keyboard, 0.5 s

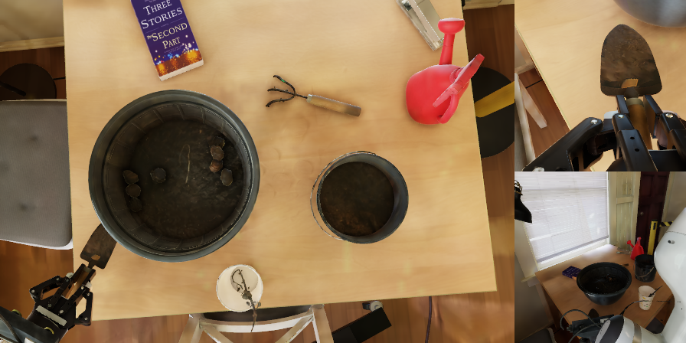R -387 887 -134, 34 60 73, 90 1 -43, 21. Camera 947, -4 100 8, 100 4 0

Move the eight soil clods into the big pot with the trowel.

> d1 f25 w7 x21
